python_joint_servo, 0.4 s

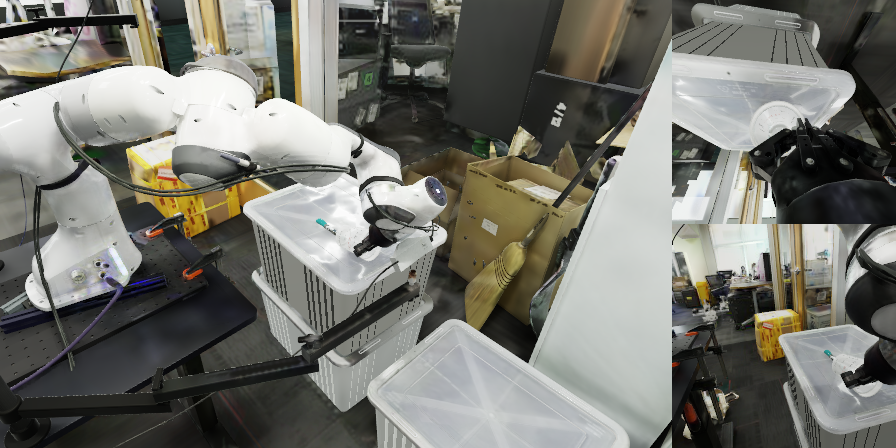R joints -66 74 41 -81 -16 118 -123, 552 -245 72, -3 60 -80, -100 -4 0, 7. Camera -122 -879 792, 56 61 -56, 74 -67 1
arm.servo_j([-1.156, 1.286, 0.716, -1.412, -0.280, 2.062, -2.152])
arm.gripper.move(0.007)

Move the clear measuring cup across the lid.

arm.servo_j([-1.101, 1.421, 0.719, -1.211, -0.262, 1.987, -2.167])
arm.gripper.move(0.000)
